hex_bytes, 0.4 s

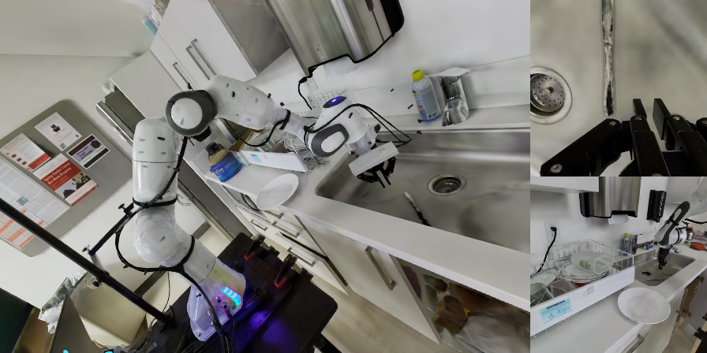R 88 611 738, 7 100 -2, -99 8 9, 15. Camera 615, -28 43 86, 84 55 0

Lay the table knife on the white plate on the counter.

8626FA8AF7B67EF7E4D18
